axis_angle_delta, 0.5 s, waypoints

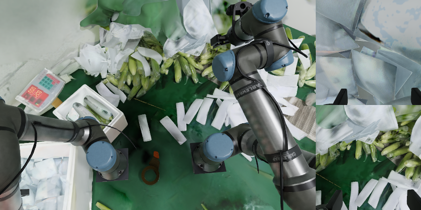R 376 -304 680, 49 1 -87, 2 -100 0, 87. L -111 734 210, 6 6 -100, -21 98 5, 87. Camera -195 13 1270, 46 -2 -89, -7 -100 -1

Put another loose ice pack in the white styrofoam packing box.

right gripper: 8.8
left position: 0.5 0.3 -5.2; rotation: -0.77 -0.57 -0.27 0.2; gripper: 8.7
